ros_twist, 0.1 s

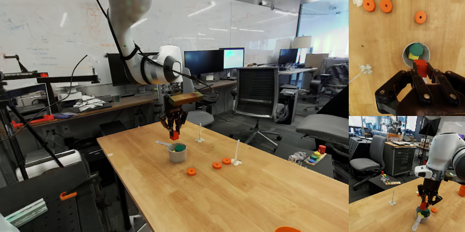R 556 233 129, 0 -1 -100, -100 -3 0, 28. Camera 207 -354 425, 49 82 -31, 85 -53 -5

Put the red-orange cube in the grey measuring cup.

twist: {linear: {x: 0.002, y: 0.001, z: -0.027}, angular: {x: 0.00, y: 0.00, z: 0.00}}
gripper: {position: 0.000}
